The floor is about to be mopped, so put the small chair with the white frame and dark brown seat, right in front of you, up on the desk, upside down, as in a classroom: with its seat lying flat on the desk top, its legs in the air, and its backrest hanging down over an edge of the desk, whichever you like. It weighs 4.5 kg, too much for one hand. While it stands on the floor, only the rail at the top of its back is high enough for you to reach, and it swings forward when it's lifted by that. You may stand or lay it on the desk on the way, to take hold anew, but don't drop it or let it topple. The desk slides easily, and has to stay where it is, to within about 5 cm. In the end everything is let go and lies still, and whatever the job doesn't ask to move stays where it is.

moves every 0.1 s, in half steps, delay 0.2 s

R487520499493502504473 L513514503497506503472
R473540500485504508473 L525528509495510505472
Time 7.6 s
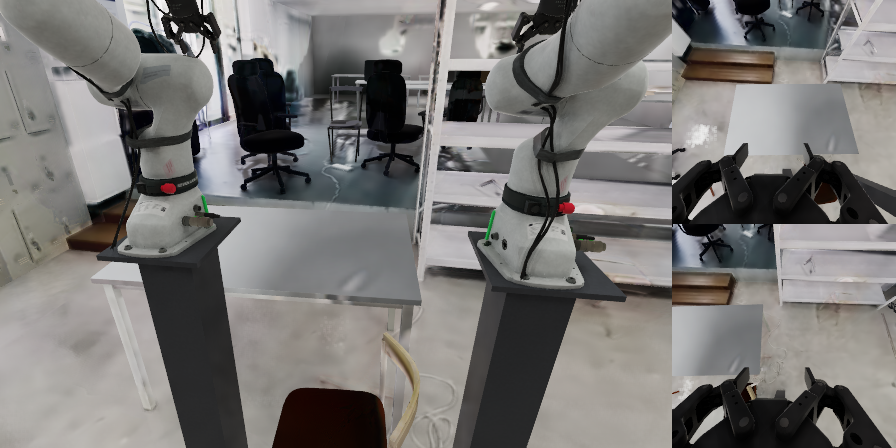C525 R630503511507589546599500485090e589458367 L404500545507588548599499486089e396459395

R448574496472508511473 L549554515488522511474
R425598497462510515488 L571574523485530516490
R411614496456512514500 L584590524482536519500
R406620493454512513500 L590598524482538519500
R405622489453512511500 L588600519482540519500
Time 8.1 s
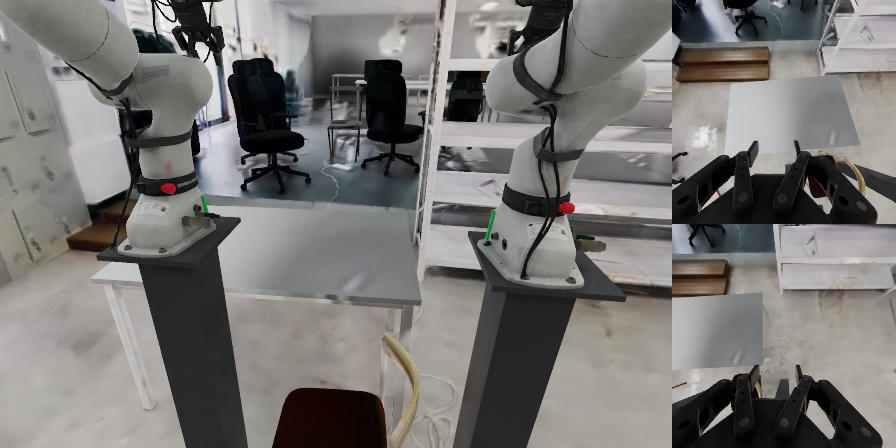C525 R623515509504595532598502481062e589453372 L411510546508591542597503475061e394455400

R404620483453512509500 L585602513482540519500
R402618477456512506500 L581602506482542521500
R403616473458510504500 L579602502482542521500
R403616469461510501500 L577602497484542520500
R404614467463508500500 L574604493486542520500
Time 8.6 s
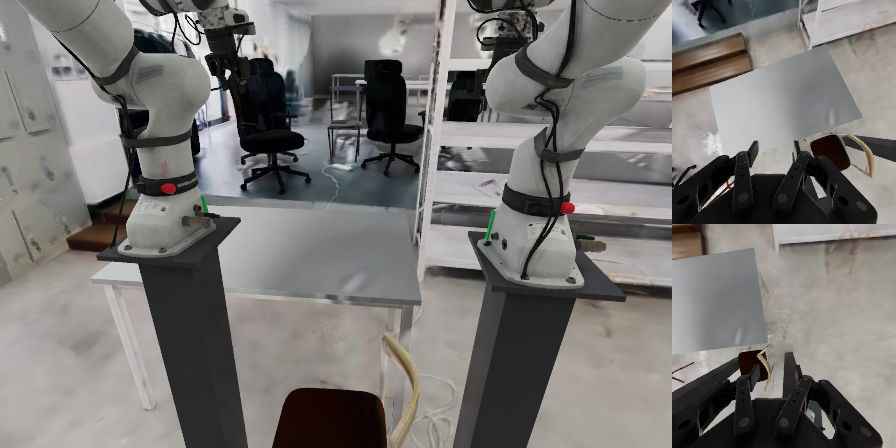C525 R606539505502600504597499475062e592442387 L427529547507596529587509451061e392444415

R404614465467506499500 L571604488486542520500
R404616465471506499500 L568604484488542519500
R405618460475504498500 L565602481488542519500
R404618457476504495500 L564600477490542519500
R405618452479504497500 L564598473490542519500
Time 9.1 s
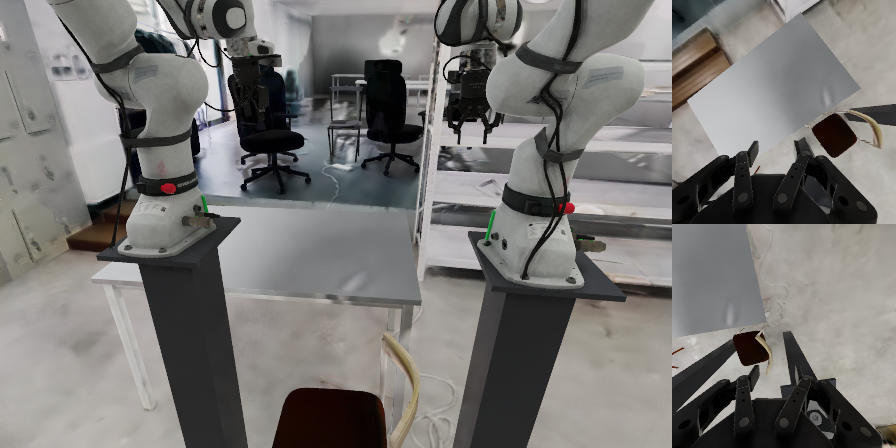C525 R590559497504598482596491473062e593435405 L441548543503598519571511430061e395435432

R406616448481504496500 L563598471490542519500
R407616444485504495500 L560596468491542516500
R407616437487504497500 L560596468491544516500
R409616433489504496500 L562594465491544516500
R411614426489504496500 L561594463491544516500
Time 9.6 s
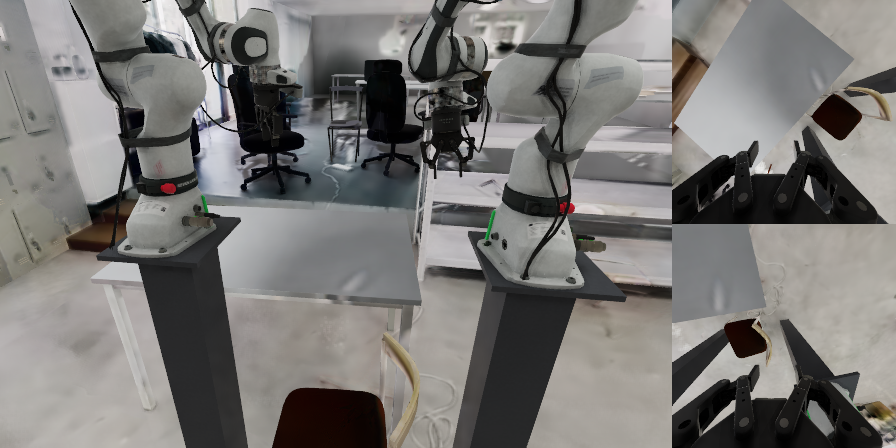C525 R574580488509595471595484474062e592432427 L452566537497599512550512414061e403431448

R415614423491504496500 L565594460493544514500
R418614422495504495500 L569594459493544514500
R424616419497504495500 L570596455493542514500
R425616415499504494500 L573598450493542514500
R426616410501504494500 L576600446494542512500
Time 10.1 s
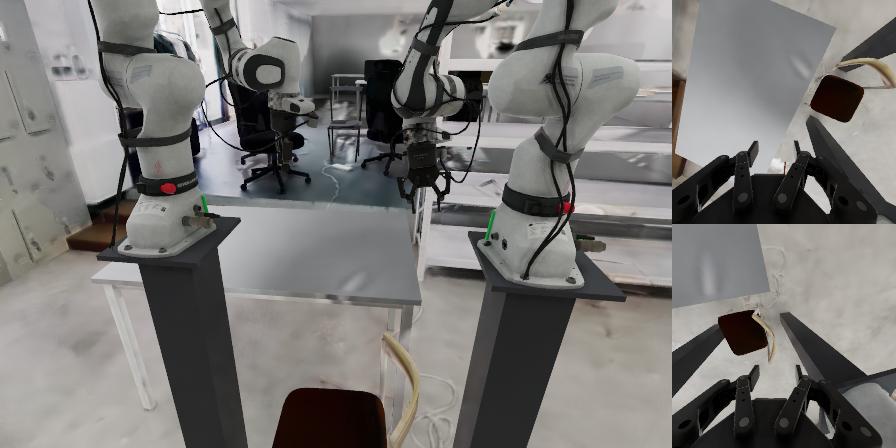C525 R559600474512594468594479473062e588436451 L462583528491599510523512403061e414432464

R430616411503506493500 L577602441494542510500
R435616412506506490500 L575604433494544510500
R439618415508506490500 L574606429494544512500
R444618417512508489500 L571610426496546511500
R448620416516508490500 L571612426496546511500
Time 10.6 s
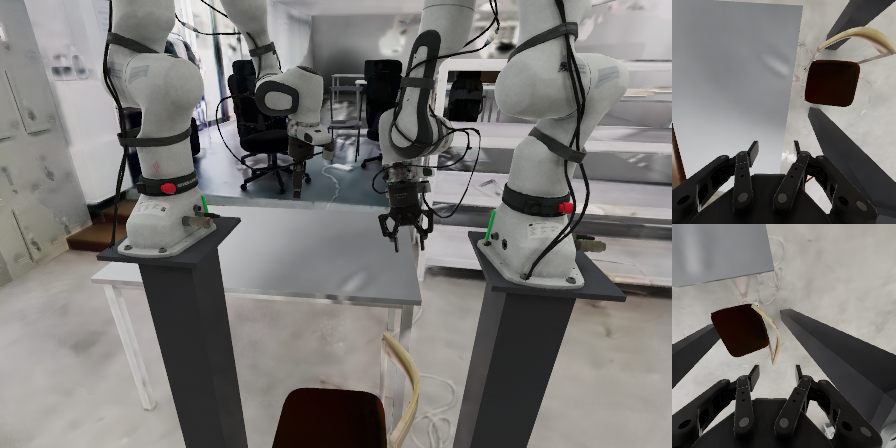C525 R547620457515594470592476470062e572450468 L473601515486599510493509401061e428439481

R454622416521508491500 L564616424498548509500
R460624417522510491500 L562620422500548508500
R467626417525512492500 L556622421502548508500
R471628420525514494500 L553624420504550507500
R476628421528514498500 L551626420505550505500
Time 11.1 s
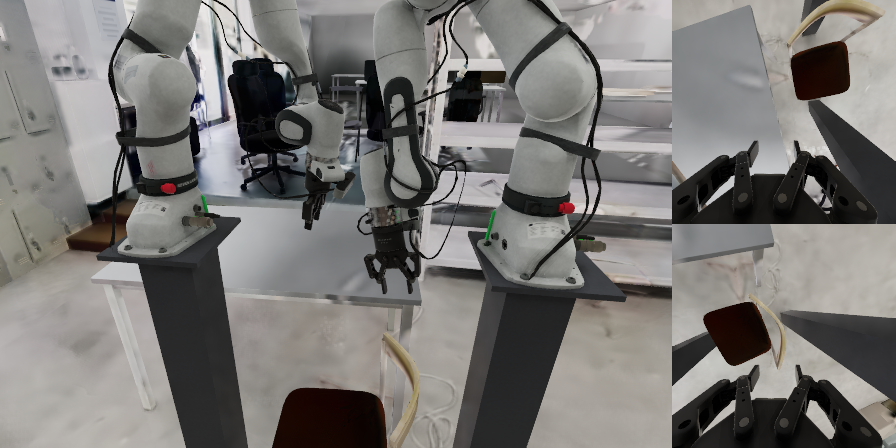C525 R539641439519596480589474463062e543470459 L484620499483598513462506408061e448453489

R479628425529514500500 L550626423507550503500
R481628428530514503500 L546628426508550498500
R482628430530514505500 L546628426507550496500
R484624432529514510500 L547626428509550494500
R485620434529514512500 L547624430508550492500
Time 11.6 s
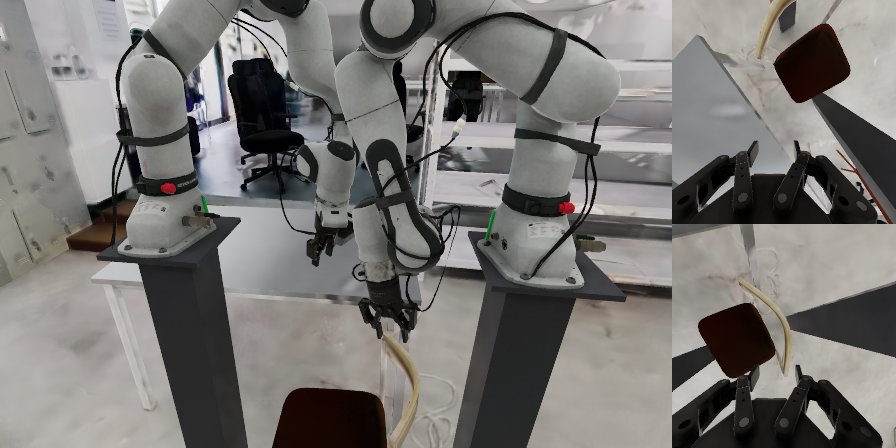C525 R535663422519598494585480452062e525492432 L491642483487597522434508425061e468471484

R484610440525514513500 L547614436509544488500
R483600446522512513500 L547604444509540486500
R482580457518510514500 L543586455507532486500
R482566467513510513500 L539570462506528488500
R483548479511508512500 L534552471504520489500
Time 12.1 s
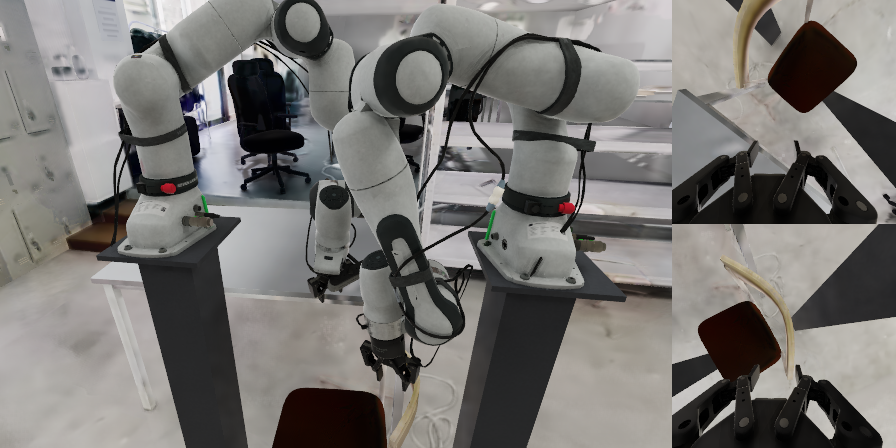C525 R534682407514599507583492444062e523511406 L498662469500596528417515447061e480489474

R485536487509508510500 L530540477504516489500
R487522497506506509500 L521524485502510491500
R490510502505504505500 L514512491503506493500
R494504508503504503500 L511504495501504496500
R494500510503504503500 L510500498
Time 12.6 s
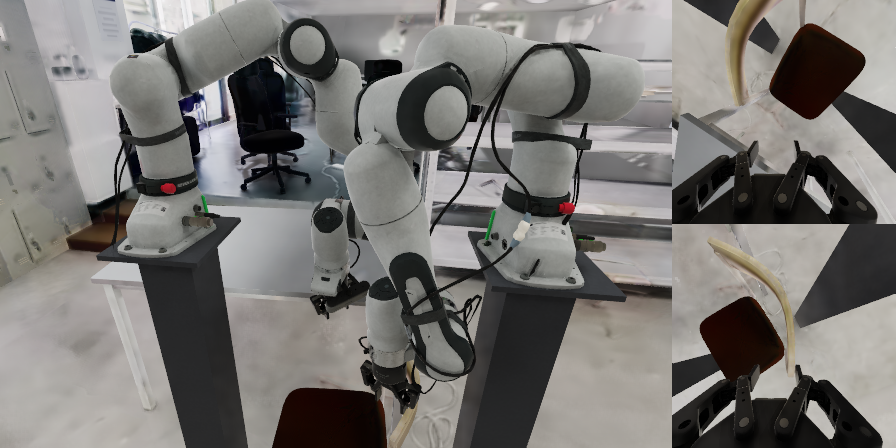C525 R533689403510599510581498442062e527520396 L501670465506596529413519455061e483497471

R496498509 L509500496
R497498507 L507500496
R499498506 L505500497
R499500504 L503500497
hold
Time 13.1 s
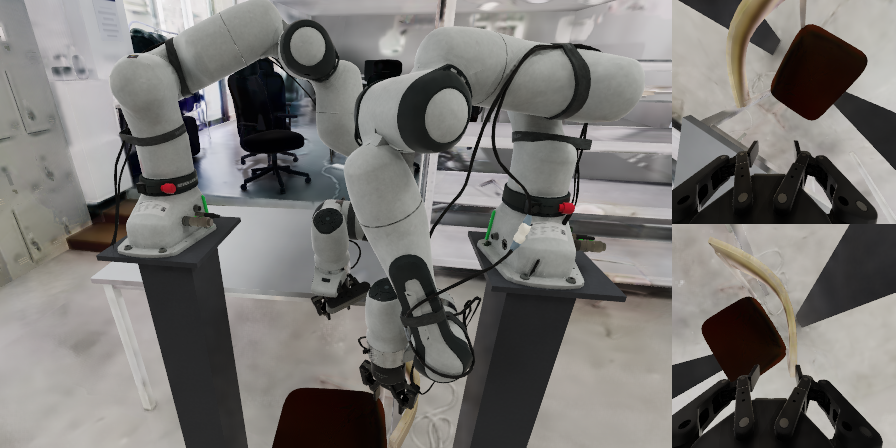C525 R532689404509599511580499441062e527520396 L502670465507596529412520456061e483498470

hold
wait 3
R512518497
R525538494
R537562489
R544576486
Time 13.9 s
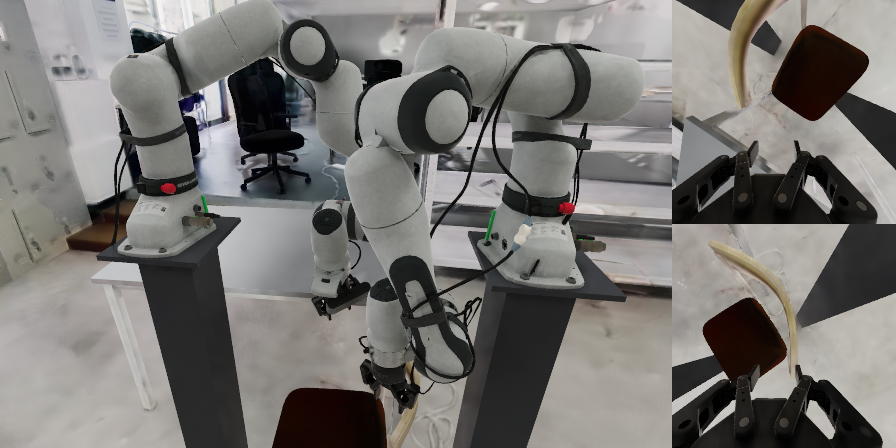C525 R533690404509599511580500440062e527523395 L503670465508595529412520456061e483498470

R533566484500500500500
R525564486
R515556486
R507548486
R504544489
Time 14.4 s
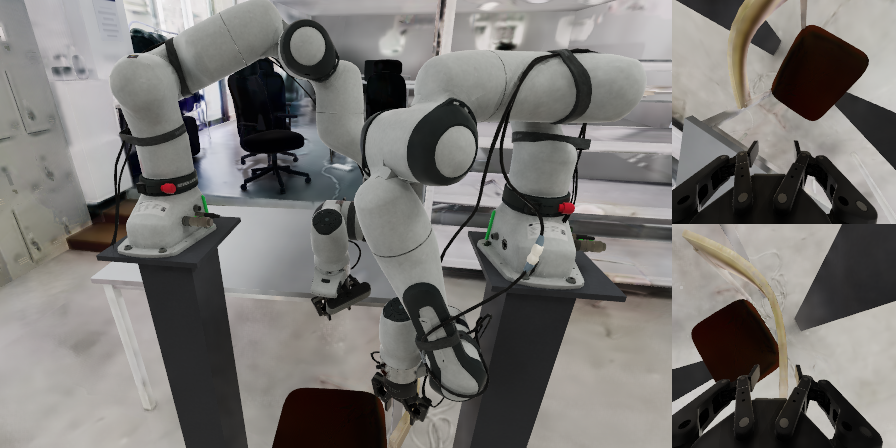C525 R540701404509599513581500441062e530533394 L502670465508595529412520456061e483498470

R502538489
R500532492
R500526492
R500522492
R500522492
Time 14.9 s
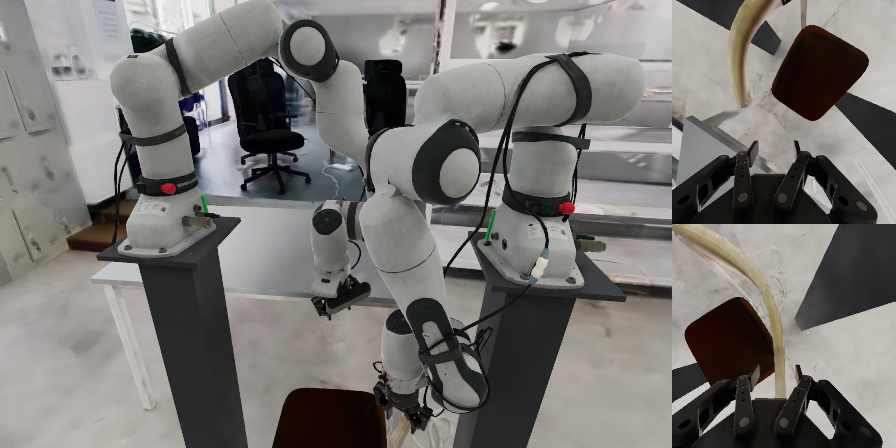C525 R541707404509599513580501441062e532539394 L502670465508595529412520456061e483498470

R500518492
R503518493
R503518493
R503514493
R503510493
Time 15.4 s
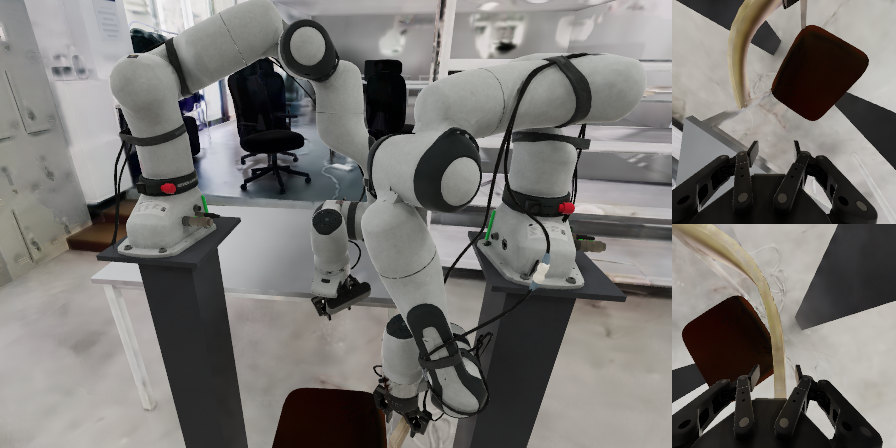C525 R541710404508599512580501440062e533542394 L502670465508595529412520456061e483498470

R501506494
R501504494
R501502494
R501502494
R503502493
R503502495
R503502495
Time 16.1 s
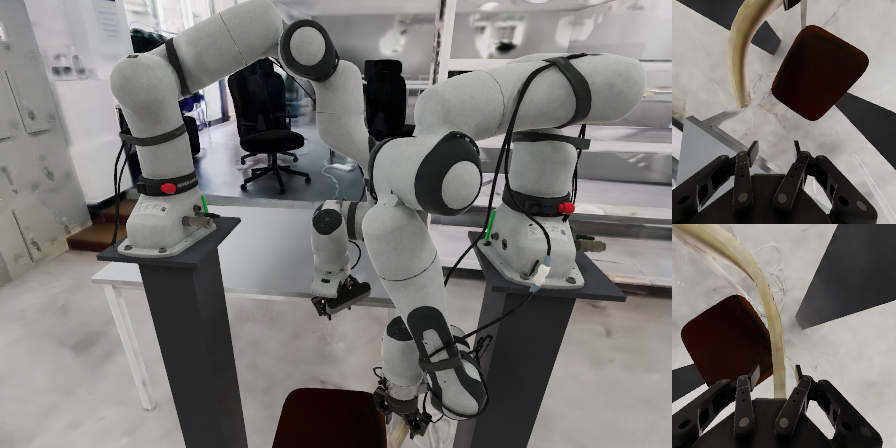C525 R541711404508599512580501440062e534543394 L503670465508595529412520456061e483498470

R503500497
hold
hold
R501500498500498500460
R501500498500498500460
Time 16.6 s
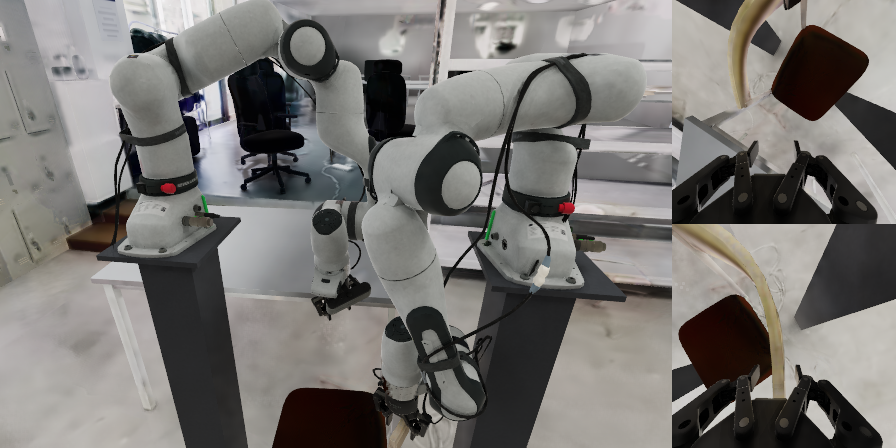C525 R541711404509599512580500440062e534543394 L503670465508595529412520456061e483498470

R500500498500500500460
R500500500500500500460
R500500500500500500470
R500500500500500500478
R495500503500500502484
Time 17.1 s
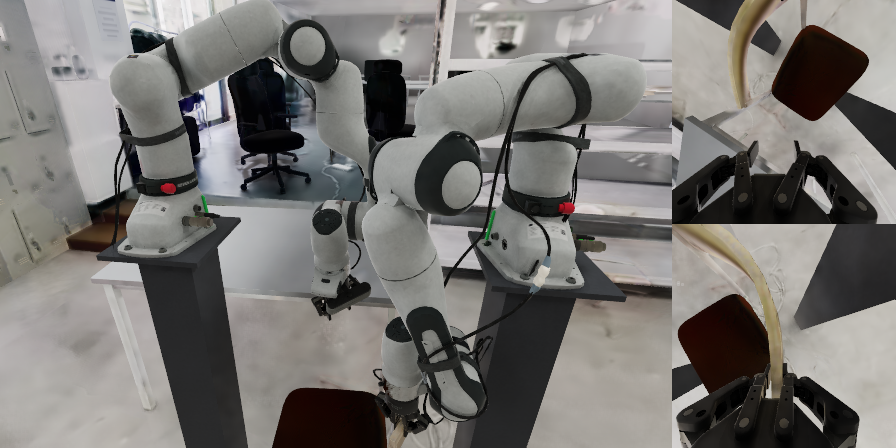C525 R541711403509599512581500441019e534543394 L503670465508595529412520456061e483498470

R495500503500500502483
R495500503500500502483
R495500503
R495500503
R495500503
R495500503
R495500503
R495500503
R495500503
R495500503
R495500503
R495500503
R495500503
R495500503
R497500503
R495500503
R495500503
R495500503
R495500503
R480496503501500504490
R464492502500500508490
R441482501500500508490
R417474503500500508490
R394462504499500504490
R379450508500498498490
R371438511500498492490
R372426515499498488490
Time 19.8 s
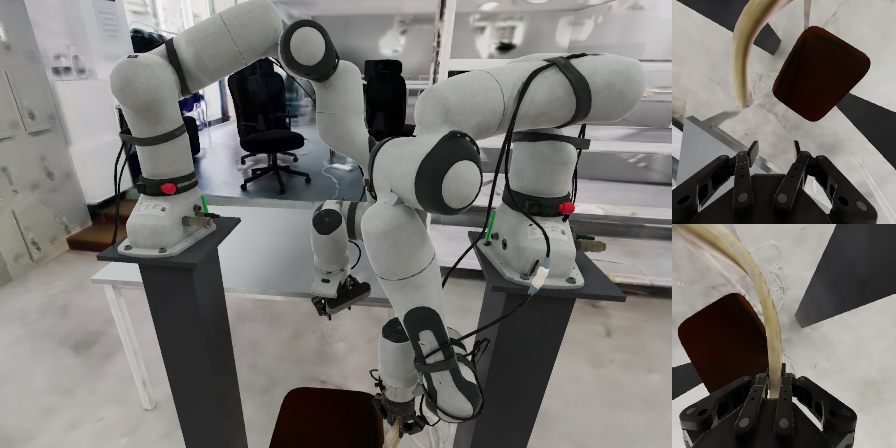C525 R536711402509599511580500440017e533541394 L503670465508595529412520456061e483498470

R380418515501496485490
R394416514500496482490
R406418511499496480490
R416422509501496477490
R440434506500496482490
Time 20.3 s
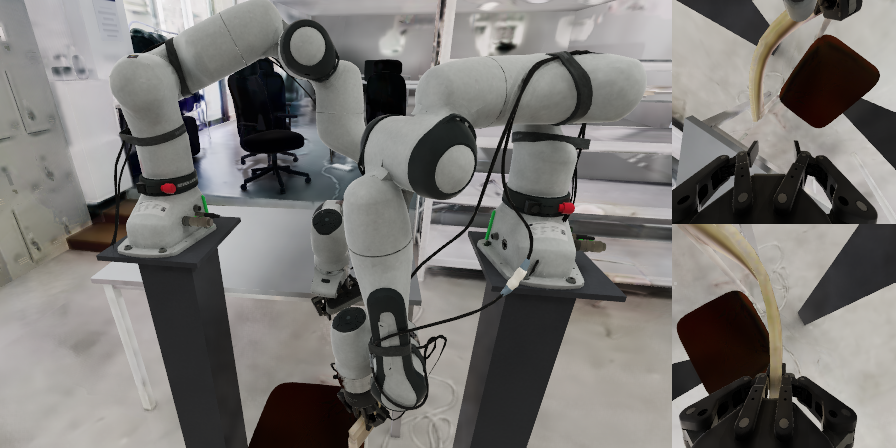C525 R516705404516598510579493439017e530534395 L503670465508595529412520456061e483498470

R450440505500494482490
R460446503500494484490
R464448504500494484490
R472450502501494485490
R476452502501494485490
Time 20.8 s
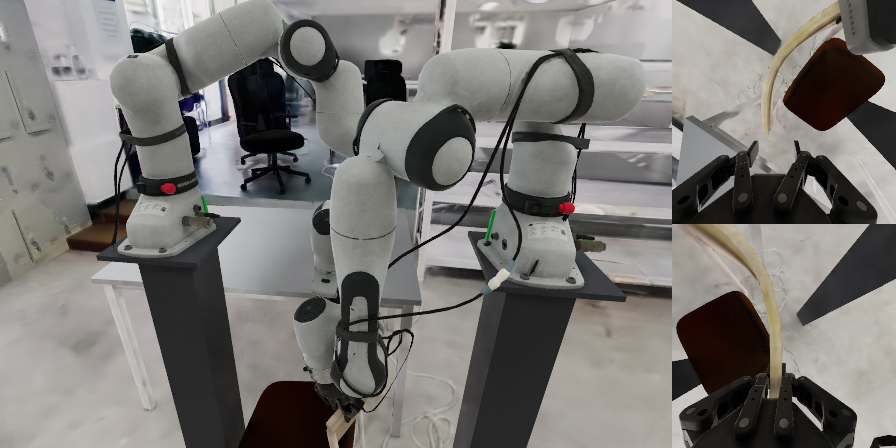C525 R505701405522597509578488439017e529530395 L503670465508595529412520456061e483498470

R480454501501494485490
R480456501501494485490
R482456500500494484490
R485458499501494485490
R487460499501494485490
